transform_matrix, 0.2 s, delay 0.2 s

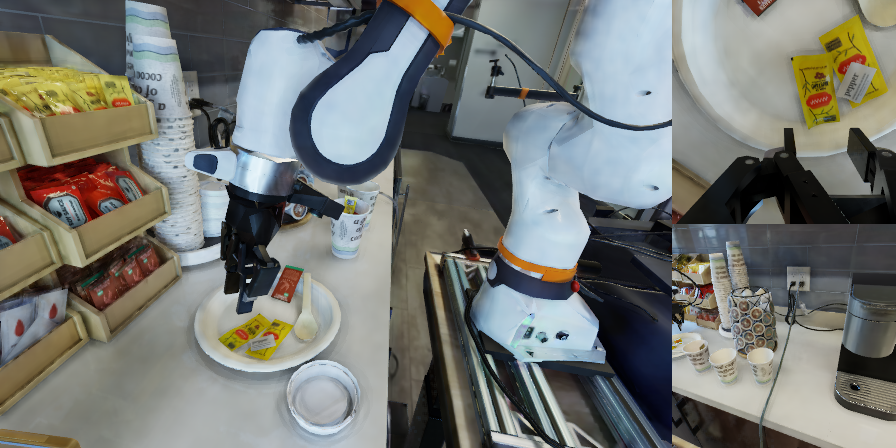R 452 172 74, 15 16 -98, -71 70 1, 44. Camera 282 516 393, 10 -88 -46, -98 -16 9
matrix: -0.684 -0.713 0.151 0.452 -0.695 0.701 0.163 0.172 -0.222 0.006 -0.975 0.074; gripper: 0.044

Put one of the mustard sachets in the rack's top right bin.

matrix: -0.594 -0.800 0.080 0.452 -0.781 0.598 0.179 0.184 -0.191 0.044 -0.981 0.058
